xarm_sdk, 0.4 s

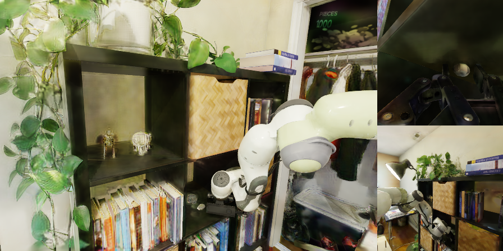R 704 -40 -710, 44 -52 -73, 76 64 0, 38. Camera 79 696 -103, 77 -61 -19, -62 -79 3
arm.set_servo_cartesian([704.4, -40.5, -710.1, -179.8, 42.8, 130.2])
arm.set_gripper_position(360)

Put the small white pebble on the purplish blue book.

arm.set_servo_cartesian([703.5, -40.6, -709.4, -179.8, 42.8, 130.2])
arm.set_gripper_position(0)
